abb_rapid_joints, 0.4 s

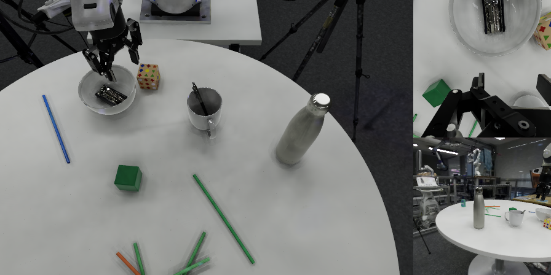R joints -13 -6 1 -148 7 146 -71, 452 -92 172, 9 3 -100, -80 60 -5, 71. Camera 904 100 688, -47 1 -88, 0 100 1
MoveAbsJ [-12.9,-5.7,0.5,-147.7,7.4,146.2,-70.7], vmax, fine, tool0;
g_MoveTo 70.6;

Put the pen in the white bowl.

MoveAbsJ [4.0,-15.3,0.9,-154.4,20.1,152.4,-50.3], vmax, fine, tool0;
g_MoveTo 70.0;
